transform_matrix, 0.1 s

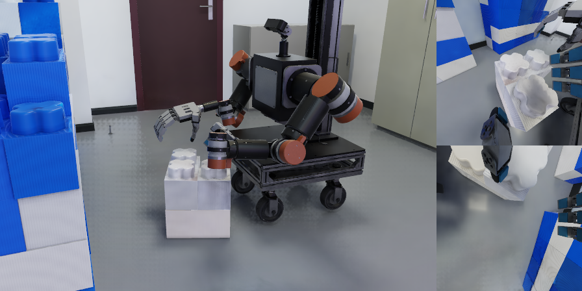R 476 -161 400, -4 -22 -97, -87 49 -8, 131, tips -102 -37 149, -156 -191 133, -128 -210 130, -99 -228 129. L 426 203 411, 60 -17 -78, -10 -99 14, 125, tips -104 41 146, -146 189 136, -116 203 136, -83 215 135. Camera 943 1677 1041, -32 -88 -34, -94 34 0
right matrix: -0.491 -0.870 -0.040 0.476 -0.844 0.487 -0.224 -0.161 0.215 -0.076 -0.974 0.400; gripper: 0.131; thumb: -0.102 -0.037 0.149; index: -0.156 -0.191 0.133; middle: -0.128 -0.210 0.130; ring: -0.099 -0.228 0.129
left matrix: 0.790 -0.102 0.605 0.426 0.002 -0.986 -0.169 0.203 0.614 0.135 -0.778 0.411; gripper: 0.125; thumb: -0.104 0.041 0.146; index: -0.146 0.189 0.136; middle: -0.116 0.203 0.136; ring: -0.083 0.215 0.135

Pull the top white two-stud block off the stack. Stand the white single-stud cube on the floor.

right matrix: -0.451 -0.886 -0.104 0.472 -0.851 0.462 -0.249 -0.110 0.269 -0.023 -0.963 0.395; gripper: 0.132; index: -0.157 -0.191 0.133; middle: -0.129 -0.210 0.130
left matrix: 0.816 -0.105 0.569 0.420 0.000 -0.983 -0.181 0.168 0.578 0.148 -0.802 0.403; gripper: 0.126; thumb: -0.104 0.040 0.146; middle: -0.115 0.203 0.136
